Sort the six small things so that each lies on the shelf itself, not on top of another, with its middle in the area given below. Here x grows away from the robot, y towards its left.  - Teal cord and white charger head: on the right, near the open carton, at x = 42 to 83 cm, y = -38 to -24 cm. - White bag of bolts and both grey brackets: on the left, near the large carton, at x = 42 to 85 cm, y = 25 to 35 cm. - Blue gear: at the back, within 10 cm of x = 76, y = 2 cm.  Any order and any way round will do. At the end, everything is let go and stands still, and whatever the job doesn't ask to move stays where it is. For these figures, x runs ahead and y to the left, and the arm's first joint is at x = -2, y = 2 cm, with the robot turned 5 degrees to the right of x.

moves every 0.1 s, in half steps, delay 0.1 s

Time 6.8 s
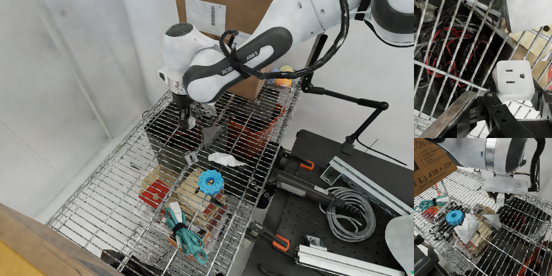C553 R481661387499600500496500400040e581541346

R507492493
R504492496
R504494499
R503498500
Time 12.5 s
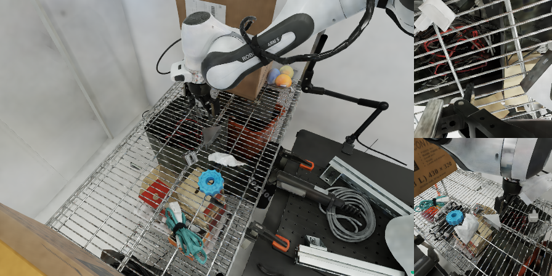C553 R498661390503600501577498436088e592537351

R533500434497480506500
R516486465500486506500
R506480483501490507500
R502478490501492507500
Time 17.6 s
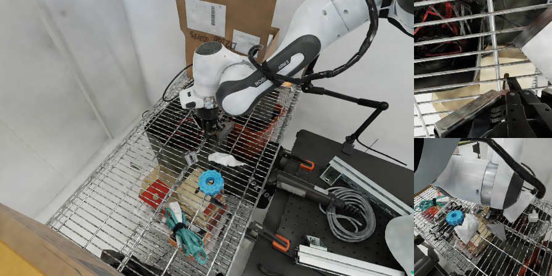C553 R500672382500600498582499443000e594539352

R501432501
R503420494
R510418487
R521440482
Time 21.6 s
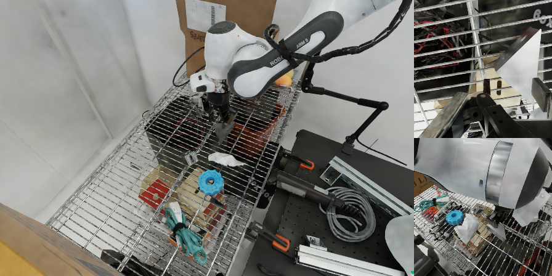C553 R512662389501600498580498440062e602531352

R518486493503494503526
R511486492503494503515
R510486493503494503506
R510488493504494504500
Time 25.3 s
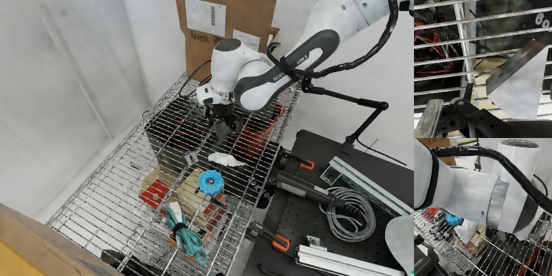C553 R514673387500600498583499444084e602537355

R497500508504504501460
R498500507503504500460
R500500506503504500460
R503498503503502500460
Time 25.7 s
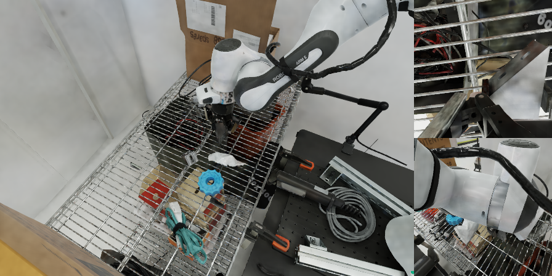C553 R513673388500600499582500443055e602537355

R503496500501502499460
R506496500501500499460
R506496500
R506494500
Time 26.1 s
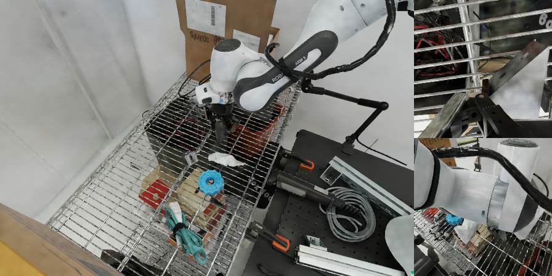C553 R512673389500600500582500442055e601536354

R506484497
R506472497
R504450496
R504426493
R502416484
R505412473
R516434471493500496490
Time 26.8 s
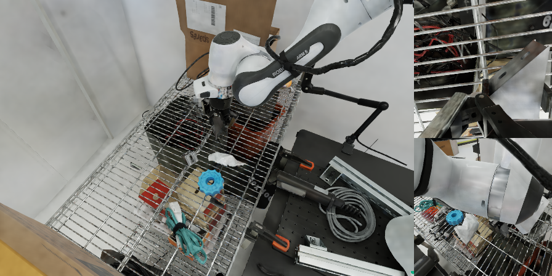C553 R509665390498600503582503443055e601533353

R523456472493502496490
R526474475493502496490
R524484476493502496490
R522486479492500497490
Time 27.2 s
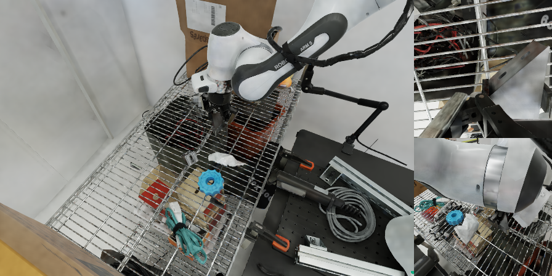C553 R510661389499600503582503443055e602529351

R520486480492500497490
R516484485494500497490
R513486490
R506490494
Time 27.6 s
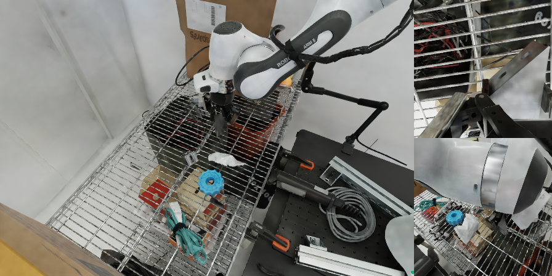C553 R512660387500600500581500441055e604528351

R503496497
hold
R497504500
R497504503
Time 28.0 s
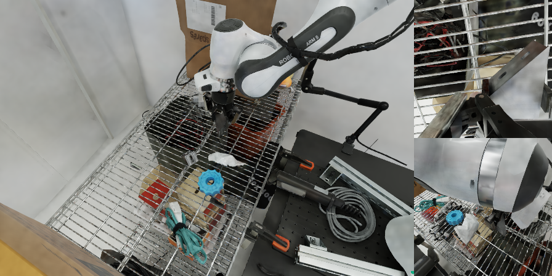C553 R513659386500600500582500442055e604527351

R497504503
R497504503
R497504503
R497504503
R497504503
R497504503
R497504503
R497504503
R497504503
R497504503
R496502501
R494502503
R494502503
R494500503
R496500501
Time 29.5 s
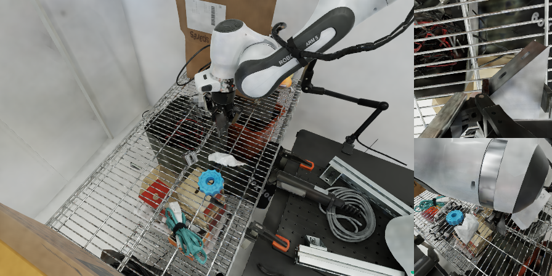C553 R513659387500600500582500442055e604527351

hold
hold
R500478494
R500454489
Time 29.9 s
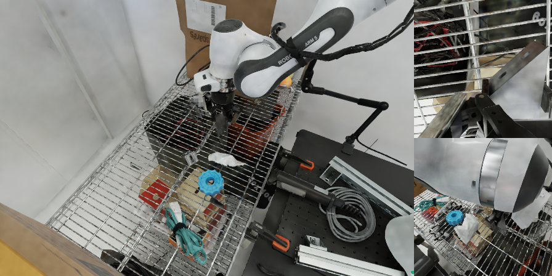C553 R512659387500600500582500442055e604527351

R478430454
R459410423
R441424382
R428444355500502494490
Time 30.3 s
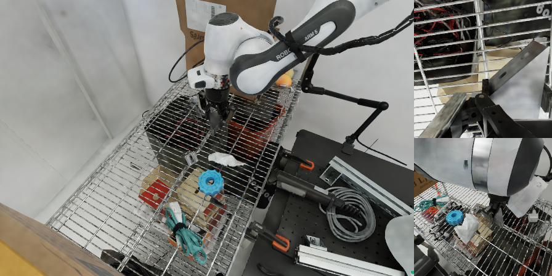C553 R503651380497600499582502443055e601525348

R424470339502504493490
R423484335502504493490
R424490339503504494490
R424490345503506494490
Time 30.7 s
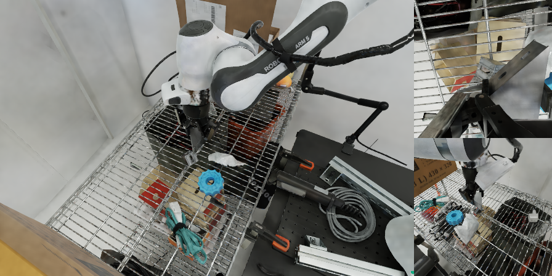C553 R488648355498600498583501444055e592522342

R423490352503506494490
R417490357503506494490
R411492360504506496490
R407496359503506497490
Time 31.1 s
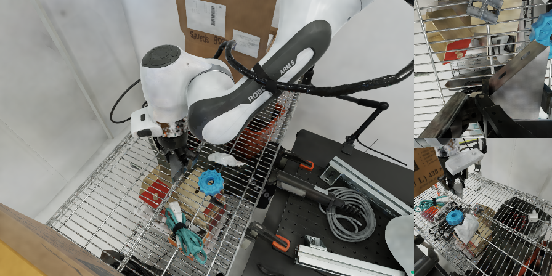C553 R475647330499600499583501445055e580523335

R403502360501506496490
R399504361501506496490
R396524370501508496490
R393542373500508497490
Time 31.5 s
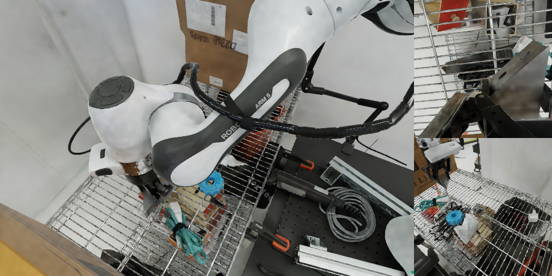C553 R460646306499600499584500445055e567529326

R412588404500508497490
R433626434500508497490
R461636474501508499490
R480626500501508499490
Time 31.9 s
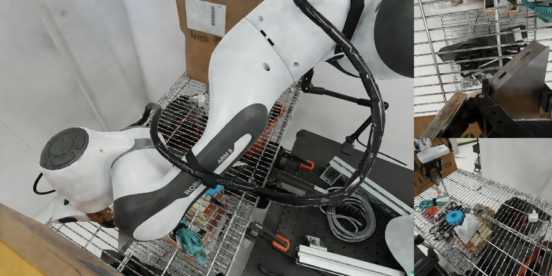C553 R451660291501600499583499445055e556541317

R487594513501506501490
R490562515501506504490
R488530514503506506490
R487510510504504504490
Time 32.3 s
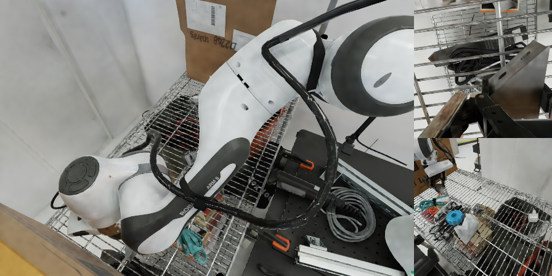C553 R451673291502600498583497444055e553550316

R487500510504504504525
R489498508504504504525
R491500508504504504525
R494502508504504504517
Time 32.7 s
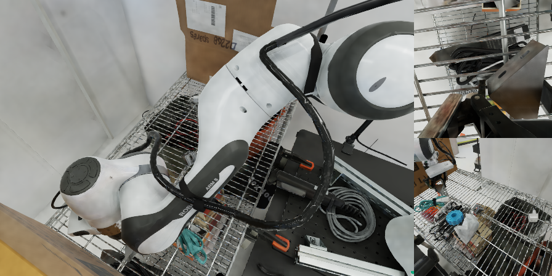C553 R450673291502600498582498443073e552551316

R496502507503504503507
R499502504
hold
hold
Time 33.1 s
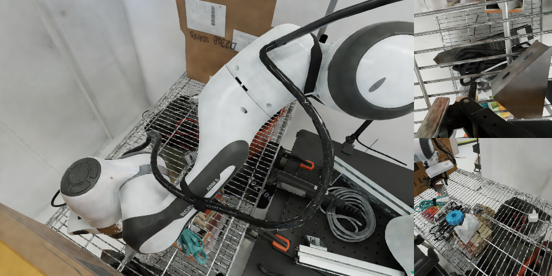C553 R449673292500600500581499442080e552551316

hold
hold
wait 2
R508472500500498500508
R516446499500498500508
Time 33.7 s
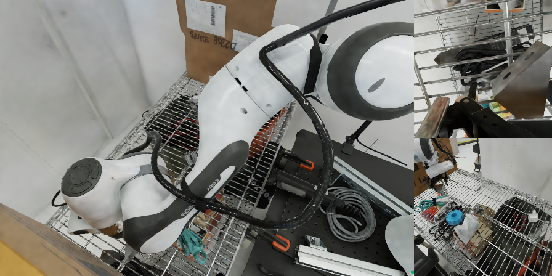C553 R449673292500600500581500442082e553550316

R545406520500498500505
R576370541
R623382575
R666406601
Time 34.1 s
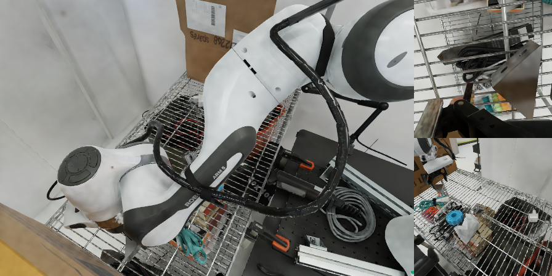C553 R452661296498600500582501442089e558542321

R698444612
R713472610
R709490600
R698496592500494497500
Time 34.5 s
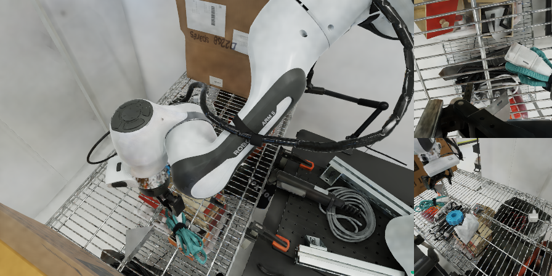C553 R476657315499600499580500440089e574527332

R656506563501494499500
R617514540501494499500
R571508515503492497500
R537500501504492499500
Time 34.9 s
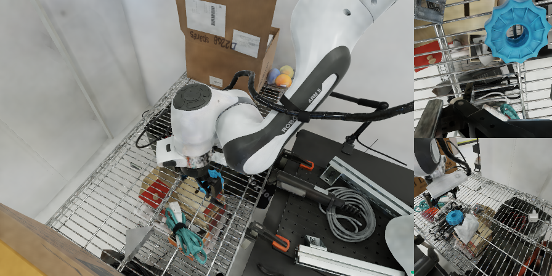C553 R495661324500600498580499440089e585521337

R516490496503492500500
R510484499503494500500
R510484502504494499500
R510484502504494499500
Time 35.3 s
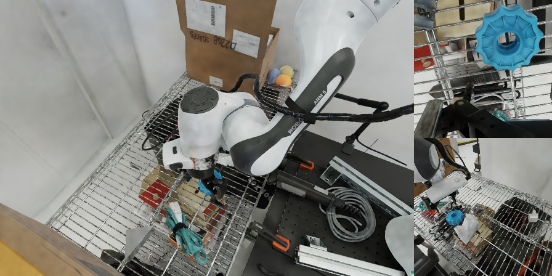C553 R496661323500600498580499441089e586520337

R508486500
R506490500
R504494499
hold
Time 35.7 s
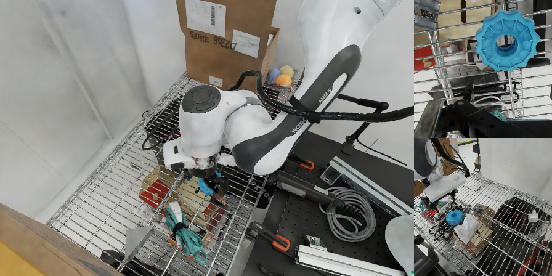C553 R497659324500600501582500443089e586518336

hold
R499504499
R499504499
R499504499
R499504499
R499504499
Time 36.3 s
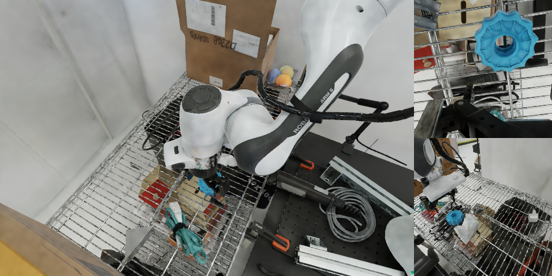C553 R498659324500600501582500443089e586518336

R497504500
R497504500
R497504500
R497504500
R497502500
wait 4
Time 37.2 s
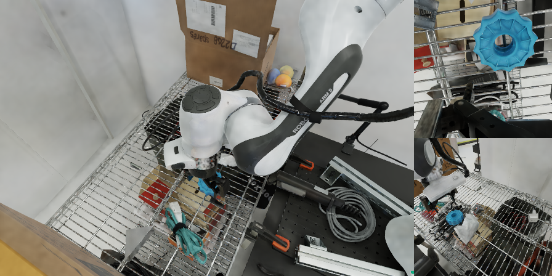C553 R497659323500600500582500443089e586518336

hold
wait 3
R496516504500504500500
R491532508500508500500
R490560510500508500500
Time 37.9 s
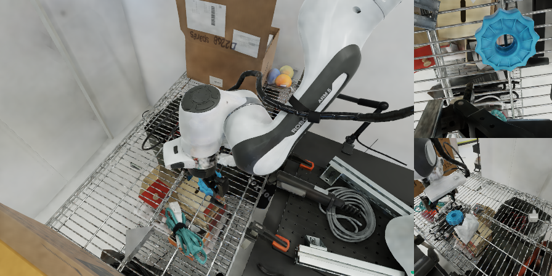C553 R497660324500600500582499442089e585520336

R489584506500508500500
R494586506500506503500
R498578507501504504500
R507554518501504507500
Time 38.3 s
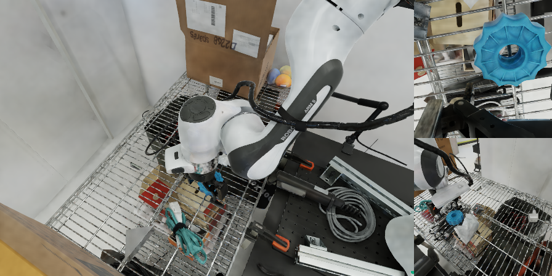C553 R498671325503600499580497441089e582525338

R512530530503504506500
R516510537503504506500
R519500540503502506500
R521494538501500507500
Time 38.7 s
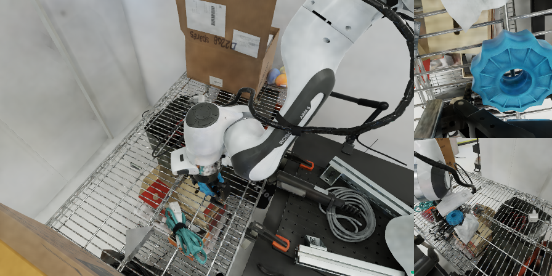C553 R501676329503600499579497439089e582528340

R522494537501500507500
R518496524501498507500
R514496512501498507500
R510496502501498507500
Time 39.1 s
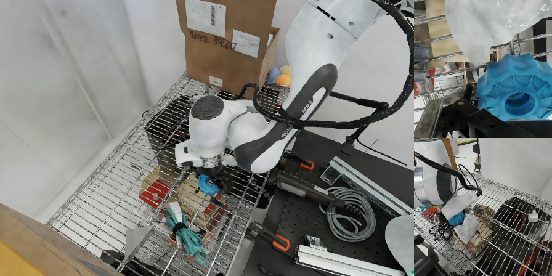C553 R503676334503600499579497439089e584528341

R507496499501498507500
R507496499503498506460
R507494499503498506460
R507492499501500504460
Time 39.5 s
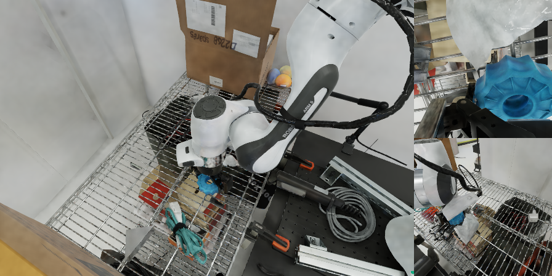C553 R503676334501600499580499440082e584528342

R508492500501502501460
R508492500501502501460
R508492500501502501460
R504482496
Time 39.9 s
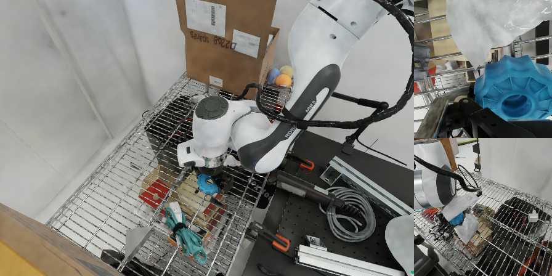C553 R503676334501600499580499440082e584528342

R503472492
R497448486
R493428482
R496418482
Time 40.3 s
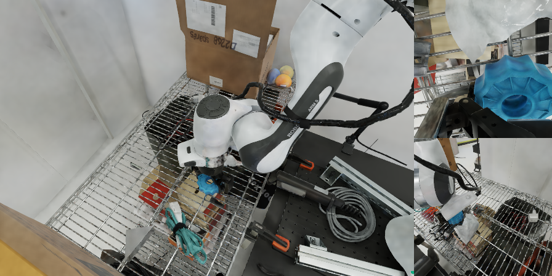C553 R502672332499600499581500441082e586525341

R504416487
R513438493501504496490
R517460497502502493490
R516478499500502494490
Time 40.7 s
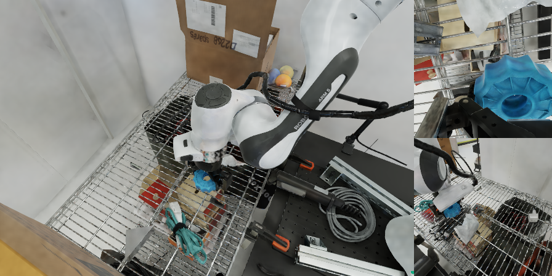C553 R500663331497600500580502440082e588520339

R514488497499502493490
R510490496
R509490497
R504490499
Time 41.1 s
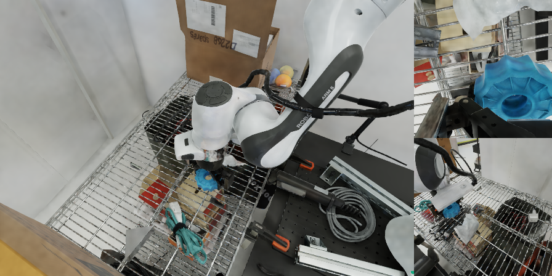C553 R502663331499600500579500439082e589519338

R503492500
R501494501
hold
hold
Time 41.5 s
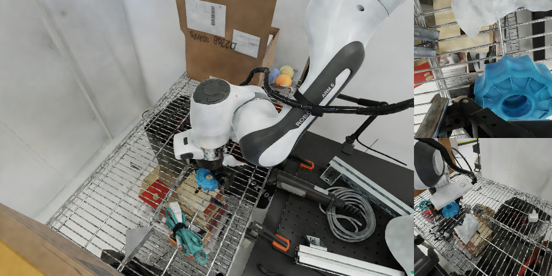C553 R502661331500600500579499439082e589518338

hold
hold
hold
hold
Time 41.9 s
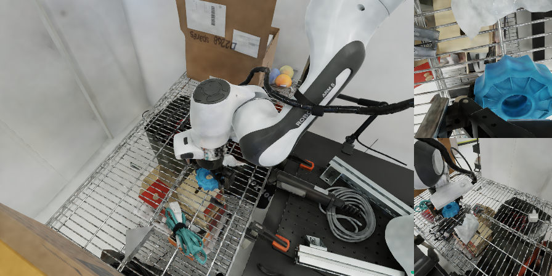C553 R502661331501600500579499439082e589518338

hold
R497476503
R497452506
R470432532501520501490
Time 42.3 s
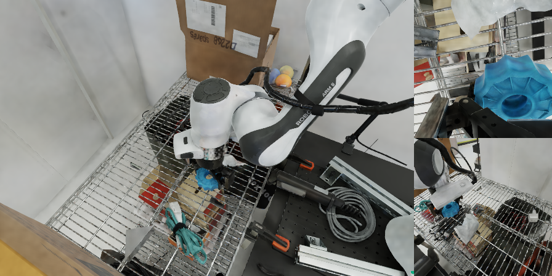C553 R502660330500600499579499439082e590517337

R447422557503540500490
R420440581503568500490
R398460593503588500490
R387486596501602499490
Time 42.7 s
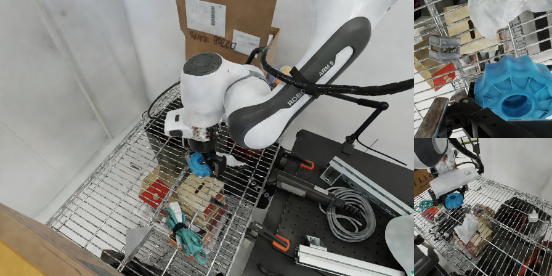C553 R494648340499600499561500421082e590515336

R381506596501608499490
R377522594499610499490
R374530594499612499490
R373546599499614499490
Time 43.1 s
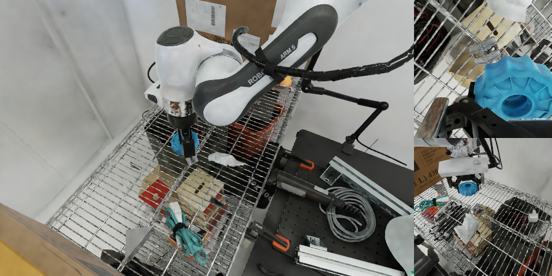C553 R480645354499600500512500401082e582521335

R373558601499614499490
R384596590500590497490
R397632581500564497490
R429652556500538497490
